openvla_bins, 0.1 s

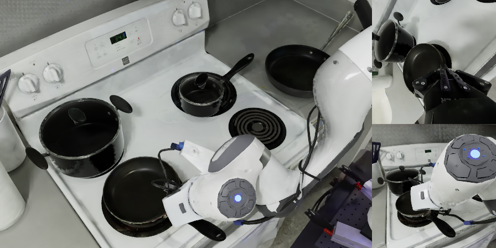R -19 178 933, -31 15 94, 88 41 23, 4. Camera 895, 0 -67 -75

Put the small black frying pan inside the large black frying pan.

143 119 132 127 135 137 0
